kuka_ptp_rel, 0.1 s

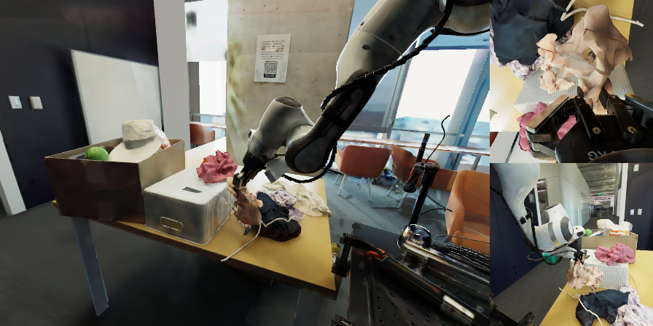R joints -20 40 6 -109 -43 177 28, 716 -115 204, 46 -9 -88, 4 100 -8, 33. Camera 379 427 503, 48 -82 -31, -85 -52 5

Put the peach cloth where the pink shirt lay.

PTP_REL {A1 0.99, A2 1.04, A3 -1.19, A4 0.65, A5 0.19, A6 0.92, A7 0.58}
GRIP(0.0)
